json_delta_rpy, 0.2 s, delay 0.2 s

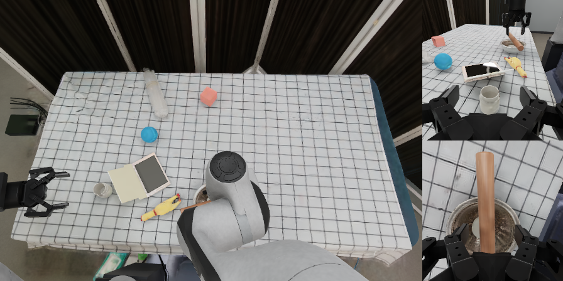R 305 -39 89, -6 -1 -100, -95 -29 7, 65. L 309 439 120, 23 -92 -32, -97 -24 -1, 85. Camera 204 -8 830, 38 2 -92, 6 -100 1

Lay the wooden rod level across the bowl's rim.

{"right": {"position": {"x": 10.2, "y": -17.2, "z": 7.5}, "rotation": {"roll": -0.3, "pitch": -0.1, "yaw": 0.2}, "grip": 1.00}, "left": {"grip": 0.99}}
